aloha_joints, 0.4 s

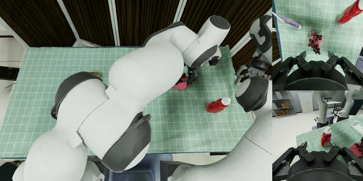R joints -28 57 -4 -53 -3 53 128, 447 -541 176, -77 36 -53, 43 91 -1, 85. L joints -40 35 -5 -85 3 120 -10, 515 -237 183, 0 0 -100, -99 -16 0, 85. Camera 124 24 852, 38 -1 -92, 4 -100 2
[-0.698, 0.606, -0.081, -1.483, 0.056, 2.086, -0.167, 1.00, -0.486, 0.999, -0.073, -0.928, -0.060, 0.924, 2.229, 1.00]

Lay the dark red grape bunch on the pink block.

done
